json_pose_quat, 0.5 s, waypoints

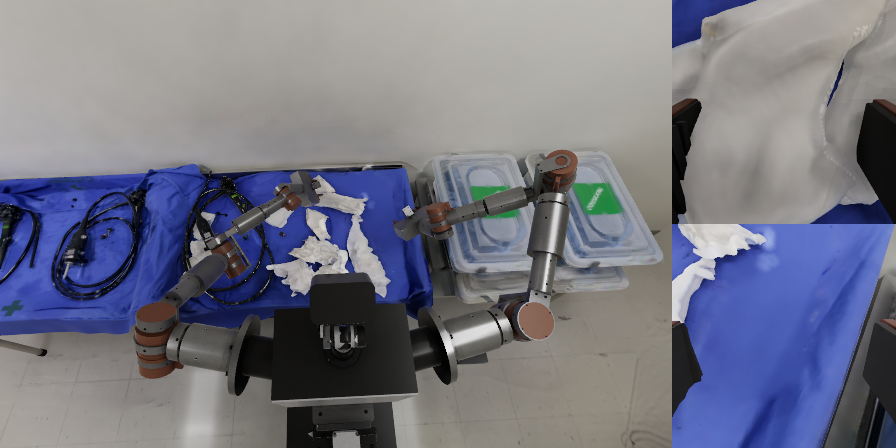R 470 -267 197, 63 18 -76, 45 -88 17, 71. L 730 62 36, 51 -45 -73, -86 -33 -39, 59. Camera -174 22 1321, 49 -3 -87, -5 -100 0
{"right": {"position": [0.470, -0.267, 0.197], "rotation": [0.003, -0.903, -0.250, -0.350], "gripper": 0.071}, "left": {"position": [0.730, 0.062, 0.036], "rotation": [0.018, 0.731, -0.577, 0.365], "gripper": 0.059}}

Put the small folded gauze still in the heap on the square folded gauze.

{"right": {"position": [0.471, -0.268, 0.198], "rotation": [0.003, -0.902, -0.251, -0.351], "gripper": 0.072}, "left": {"position": [0.728, 0.062, 0.042], "rotation": [0.020, 0.728, -0.580, 0.366], "gripper": 0.056}}
